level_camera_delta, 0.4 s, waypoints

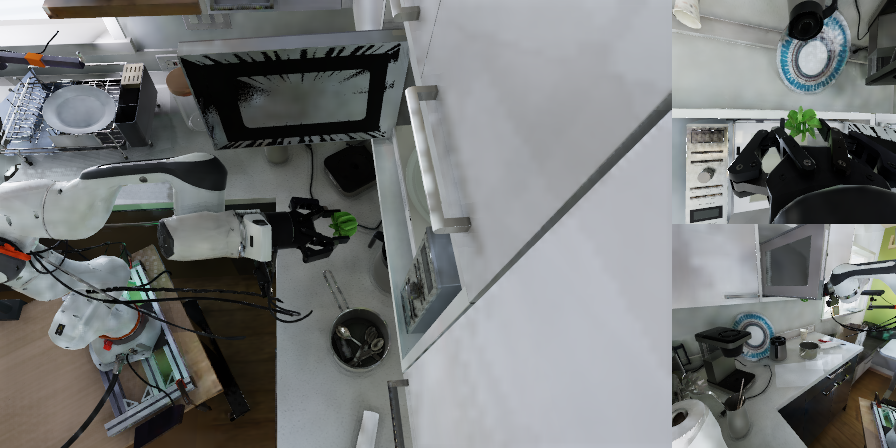R 19 799 407, 91 33 25, -27 1 96, 60. Camera 1315, 1 89 46, 100 -1 0

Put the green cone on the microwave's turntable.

R532410515503510493460
